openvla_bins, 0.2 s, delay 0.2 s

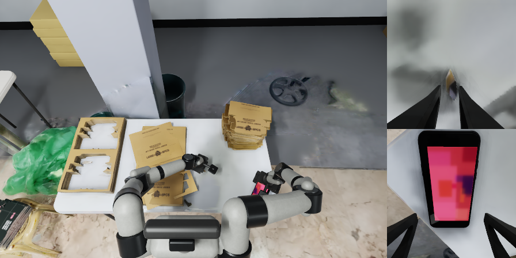R 387 311 1214, 2 53 85, -87 -41 28, 89. L 50 238 1317, 20 52 83, -49 79 -38, 25. Camera 1260, -1 -53 -85

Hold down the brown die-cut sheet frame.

128 128 128 128 128 128 255 127 127 128 128 128 128 76
